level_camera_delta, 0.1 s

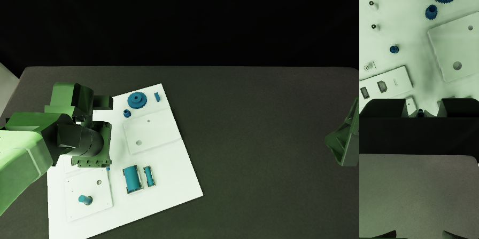R 286 335 132, 2 68 73, 100 -1 -2, 74. L -200 507 146, 1 96 27, 100 -1 -1, 9. Camera 567, -2 88 47, 100 2 0

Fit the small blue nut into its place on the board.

R500500500500500500500 L490498488502499500491
